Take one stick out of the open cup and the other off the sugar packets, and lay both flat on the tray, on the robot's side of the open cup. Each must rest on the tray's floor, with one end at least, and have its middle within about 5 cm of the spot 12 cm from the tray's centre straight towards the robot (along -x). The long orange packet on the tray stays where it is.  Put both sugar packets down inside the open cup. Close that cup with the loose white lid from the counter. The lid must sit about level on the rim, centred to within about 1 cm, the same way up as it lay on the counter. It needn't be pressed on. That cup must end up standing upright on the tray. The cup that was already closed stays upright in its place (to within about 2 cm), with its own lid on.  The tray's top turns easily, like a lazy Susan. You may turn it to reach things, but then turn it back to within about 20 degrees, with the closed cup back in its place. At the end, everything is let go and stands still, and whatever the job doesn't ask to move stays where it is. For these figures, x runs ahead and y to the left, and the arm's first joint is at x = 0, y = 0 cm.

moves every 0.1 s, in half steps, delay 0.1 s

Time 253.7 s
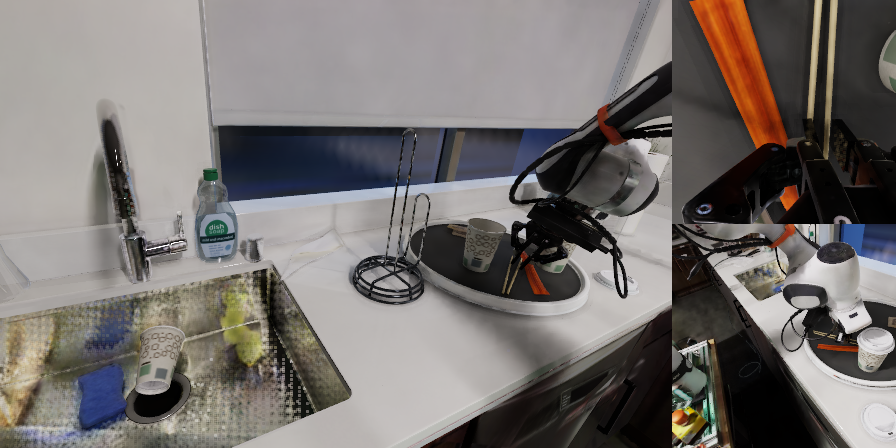C523 R620595427480595523422470555016e633464320

R561460431484504469488
R579474408480506459489
R585482394480508455500
R569494404482508463500
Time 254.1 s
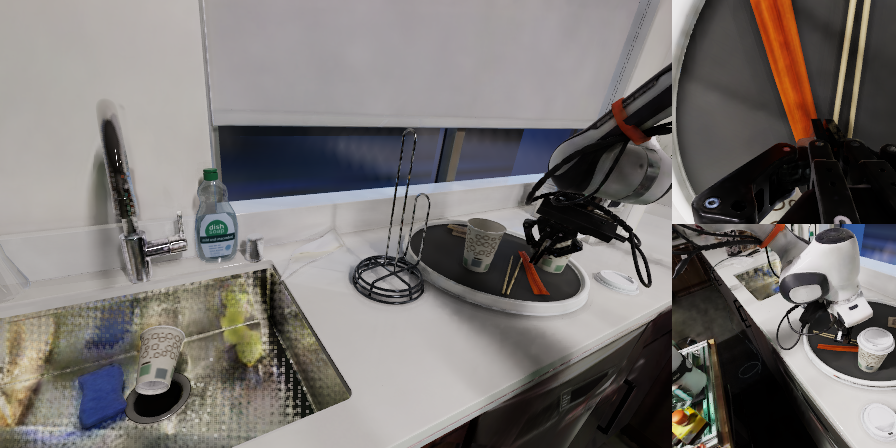C523 R628591423493598519419484556003e632461316

R554504419487508471500
R531520442491508482500
R520534459493506488497
R511524471496504492497
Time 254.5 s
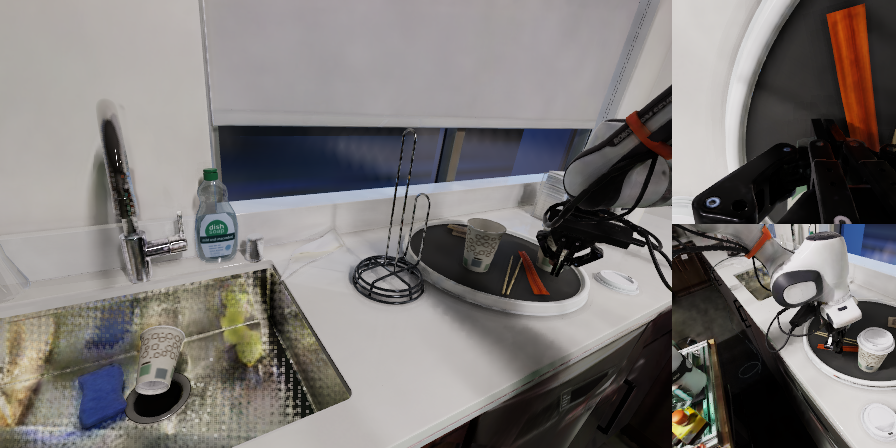C523 R635594414506599513419497559002e631459313

R509514484498504492498
R509506490500502494500
R510500492502502494500
R510496494502502494500
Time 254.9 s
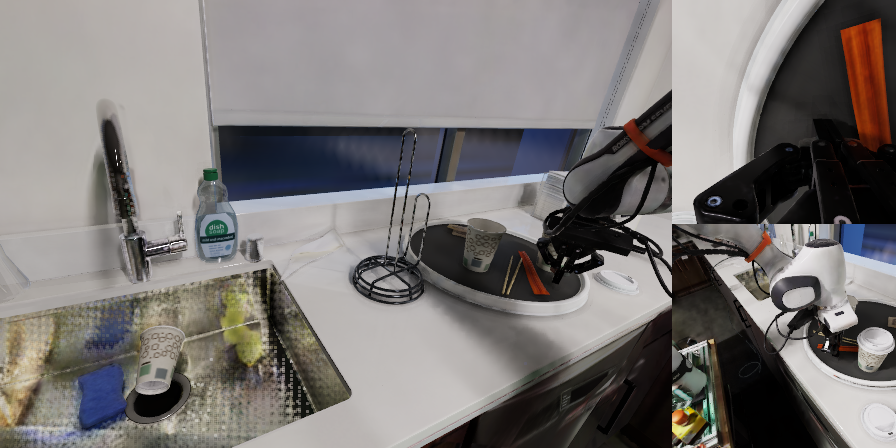C523 R635596412506599511419498559000e631459314

R510498492500502494500
R506498492
R502496492
R500496494
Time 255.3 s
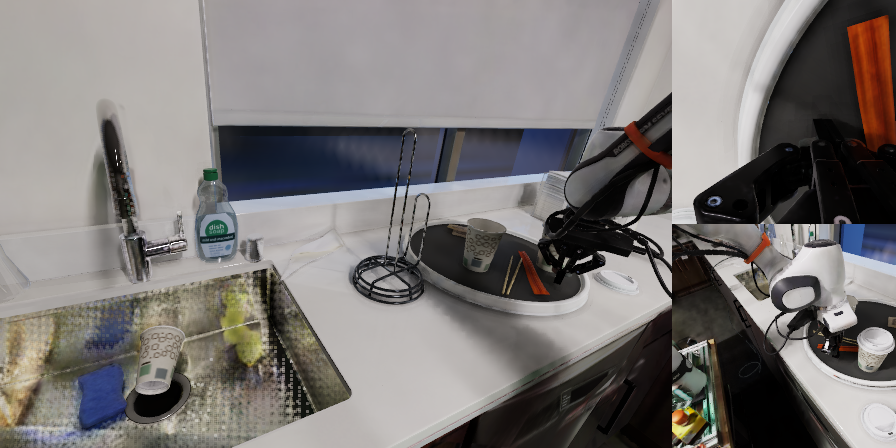C523 R636597412508599512420500559000e630459314

R500496496
R502494496
R502494496
R500494496
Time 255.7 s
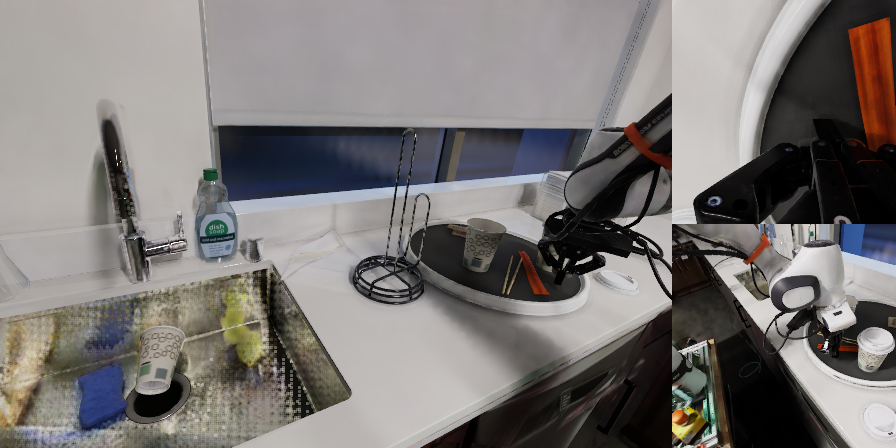C523 R636597411509599511420500560000e630459313

R500494496
R500496498
hold
hold
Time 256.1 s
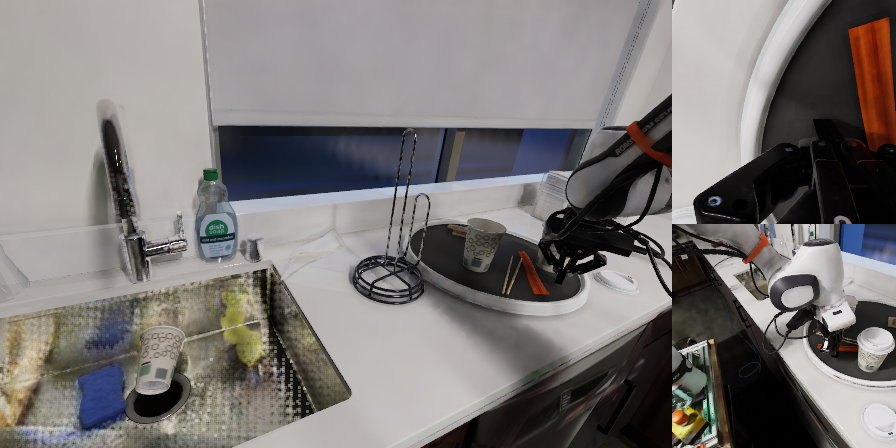C523 R636596411509599512420500560000e630459313

R500508498
R500516500
R500520500
R500524504
R500526508
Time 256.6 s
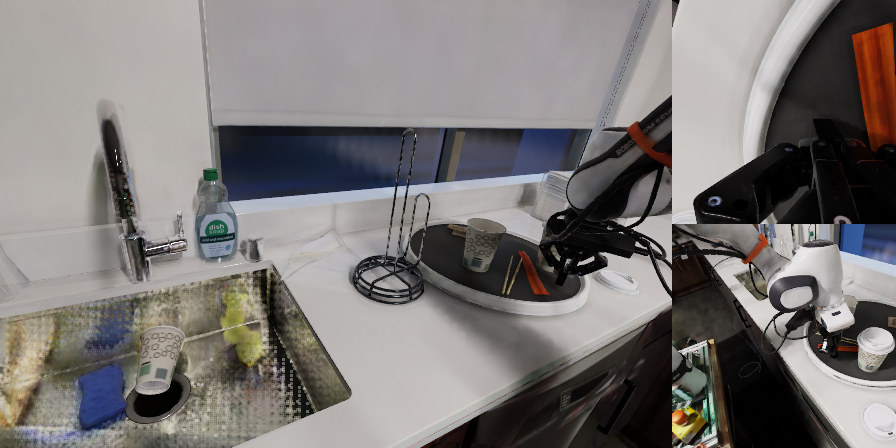C523 R636597410509599511420500560000e630459313

R501528510
R501530514
R501532514
R493530510
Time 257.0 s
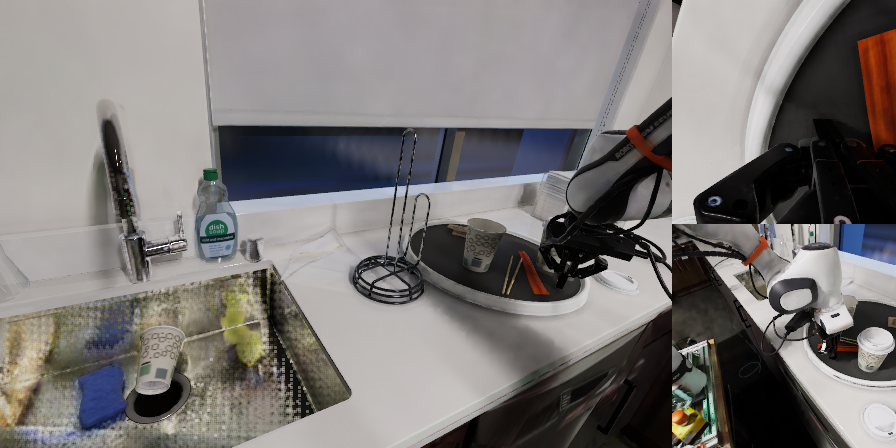C523 R636598410509599511420501560000e630459313

R484530505
R470528498
R460522492
R458522492
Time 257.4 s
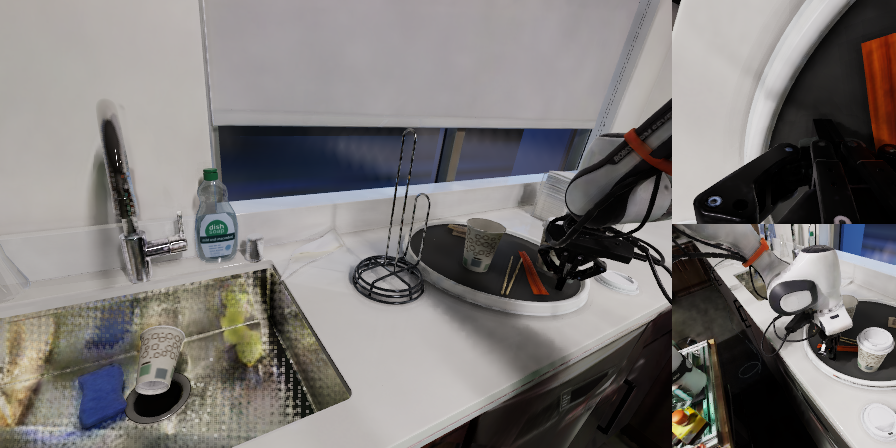C523 R636599409509599511420501560000e630460314

R456520492
R462522494
R468522496
R472522497
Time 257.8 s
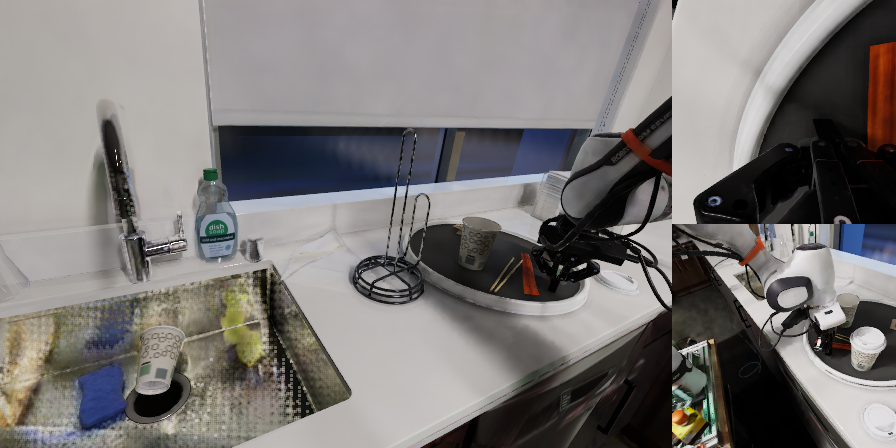C523 R630599407509599511420501559000e629459312

R478522501
R480524501
R480524501
R478524501
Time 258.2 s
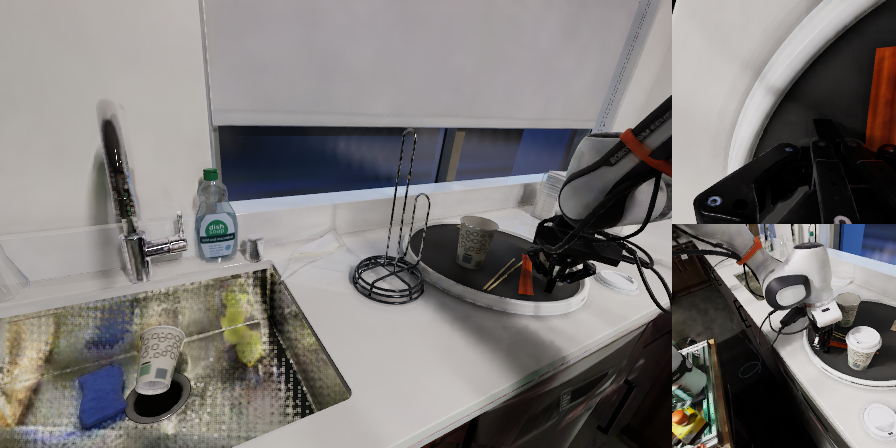C523 R628599406509599511420501559000e628459312

R482524503
R486524505
R490526506
R494526506
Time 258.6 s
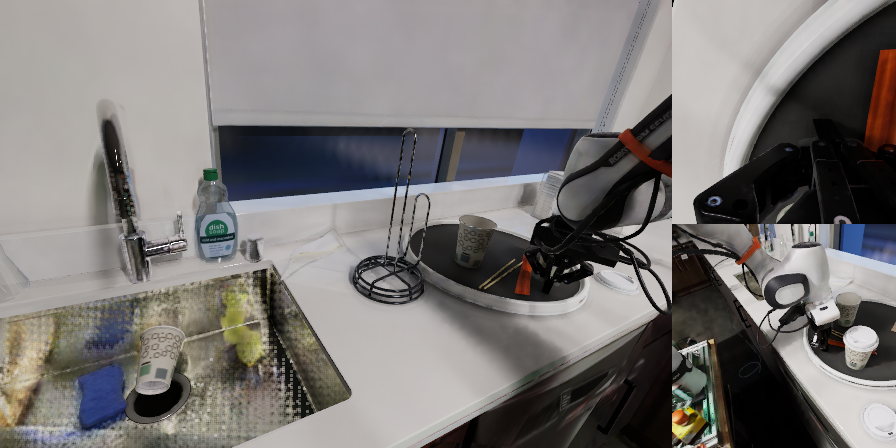C523 R626599405509599511420501559000e627458311

R500500500
hold
hold
hold
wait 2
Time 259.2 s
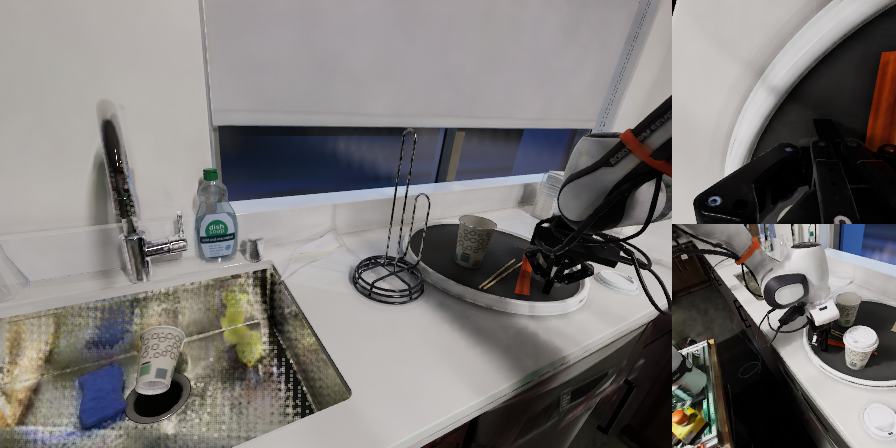C523 R626599405509599511420501559000e627458311

hold
hold
hold
hold
